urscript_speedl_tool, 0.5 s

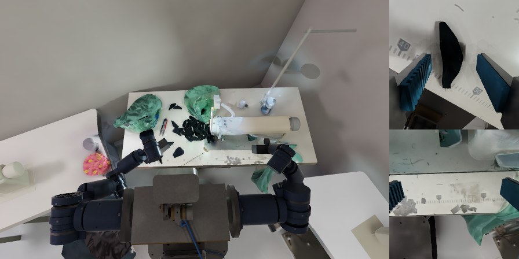R 380 1102 326, -3 95 32, 100 2 2, 92. L -205 1211 305, 0 100 0, 79 0 61, 42. Camera 1238, 1 93 37, 100 -1 0

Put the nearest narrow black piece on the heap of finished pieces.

speedl(in_tool([0.000, 0.000, 0.000, 0.00, 0.00, 0.00]), a=5) # right
rq_move(1) # right
speedl(in_tool([0.002, 0.000, 0.011, 0.00, 0.00, 0.00]), a=5) # left
rq_move(141) # left
